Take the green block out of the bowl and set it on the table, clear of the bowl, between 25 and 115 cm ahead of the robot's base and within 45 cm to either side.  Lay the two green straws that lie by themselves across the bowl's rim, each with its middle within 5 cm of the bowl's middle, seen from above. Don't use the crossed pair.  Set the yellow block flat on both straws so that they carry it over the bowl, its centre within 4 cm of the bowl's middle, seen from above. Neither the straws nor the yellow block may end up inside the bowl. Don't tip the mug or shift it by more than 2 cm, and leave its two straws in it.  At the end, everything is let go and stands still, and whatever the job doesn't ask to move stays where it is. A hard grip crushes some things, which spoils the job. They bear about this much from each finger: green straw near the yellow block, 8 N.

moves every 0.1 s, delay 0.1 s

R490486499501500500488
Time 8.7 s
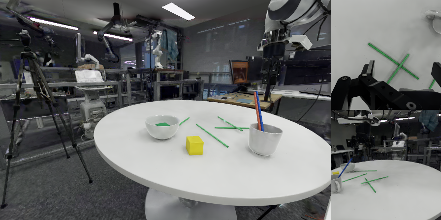C516 R619515397499599489418493444088e648403297

R479473497501501500488
R454477494502501500492
R432485490
R418500487501502500500
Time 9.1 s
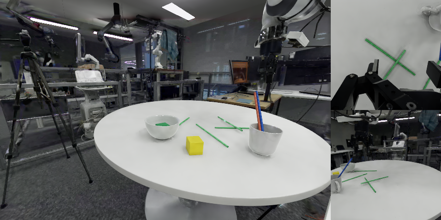C516 R612511397499600491418494443076e647403296

R413512487501503500500
R413521492502504500500
R414525495502504500500
R413526497501504501500
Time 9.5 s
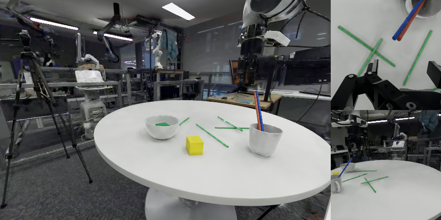C516 R584515391500600494418497443077e641404300

R412526498501504501500
R411526498501504501500
R410526498501504501500
R409526498501504501500
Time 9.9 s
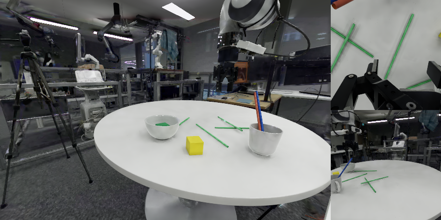C516 R562522388500600496417498444077e632406307

R408526498502503500500
R409526499502503500500
R409527500503503499500
R410529502503503499500
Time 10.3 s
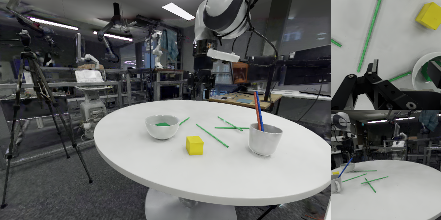C516 R533530383499600497416498446077e617412317

R410531502503503499500
R421537505503503499500
R432543507503502499500
R455533509
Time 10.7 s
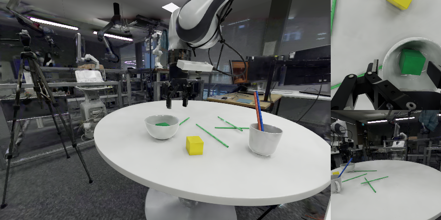C516 R513539381499600499415499447077e605421323

R473520511
R486506512
R492497511
R495494509
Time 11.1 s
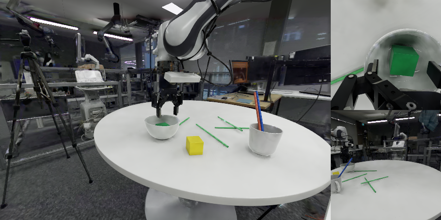C516 R505546381500600499415499447077e597428326

R498497506
R500500503
R502503500
R502503499
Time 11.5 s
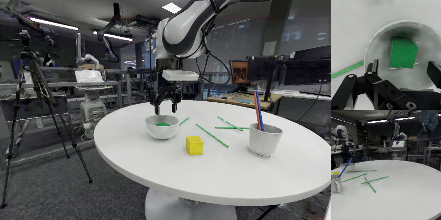C516 R503545383499600501414500448077e597428327

R502502499
hold
hold
hold
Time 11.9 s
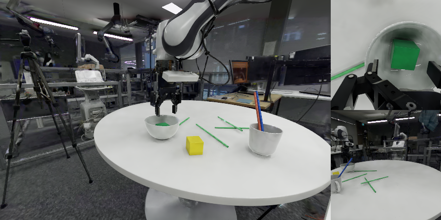C516 R504546383500600501414500448077e596429327

hold
R497510498500504500500
R494522498499507500500
R491533498500509500500
R488540499500509501500
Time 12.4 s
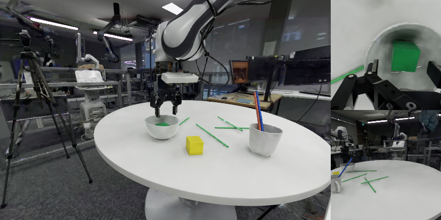C516 R504548383501600500412501452077e595430327

R487537500500507502500
R487533501501504502500
R489520502501502503500
R491510503501501503500
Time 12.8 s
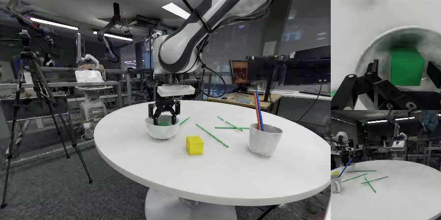C516 R502559382502600499410502457077e591435329

R493502503501501503500
R494499503
R495499502
R495500501
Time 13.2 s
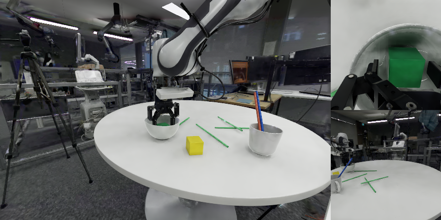C516 R501560382502600500410501457077e590436329

R497501500
R498501500
R499502499
R500502498
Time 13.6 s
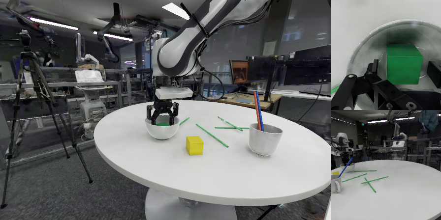C516 R500560383500600501409500458077e590437329

R501501498
R501500498
R501500498
R501500498
